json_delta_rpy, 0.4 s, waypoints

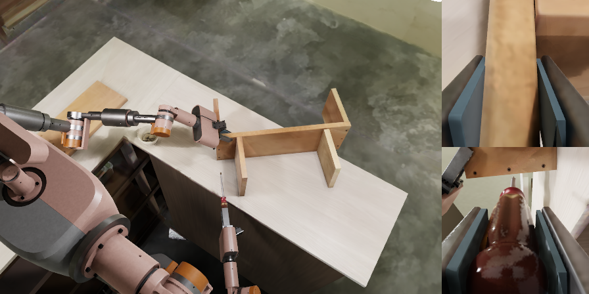R 353 -276 86, 77 64 -1, -7 6 -100, 22. L 584 -133 169, 46 -54 -71, -76 -65 0, 21. Camera -19 -521 1362, 40 28 -87, 57 -82 0

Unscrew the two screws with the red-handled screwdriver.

{"right": {"position": {"x": 40.3, "y": 45.1, "z": 6.0}, "rotation": {"roll": 6.1, "pitch": 4.1, "yaw": 0.5}, "grip": 0.00}, "left": {"grip": 0.00}}
